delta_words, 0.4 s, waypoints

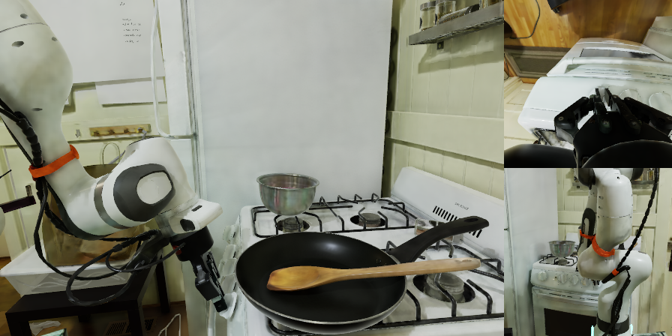R -79 387 540, 35 94 -5, -11 9 99, 16. Camera 336, -1 21 98, 100 4 0

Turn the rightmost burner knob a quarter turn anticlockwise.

R down 1 near 1 tipnear 18 ccw 7 tipright 1 close 16
